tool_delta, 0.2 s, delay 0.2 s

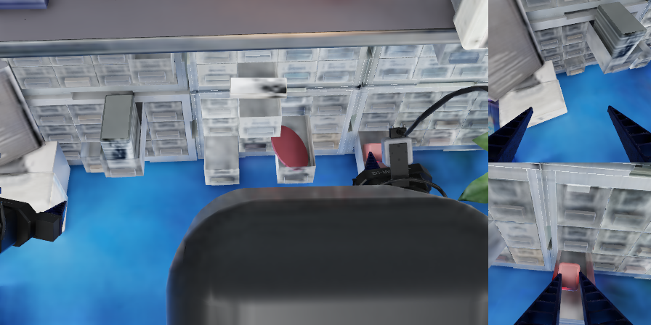R 234 857 586, -8 34 94, 99 -8 11, 25. L -316 762 443, 19 61 77, 97 -2 -23, 103. Camera 944, 0 83 55, 100 0 0

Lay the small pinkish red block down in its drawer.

R493503504498515498518
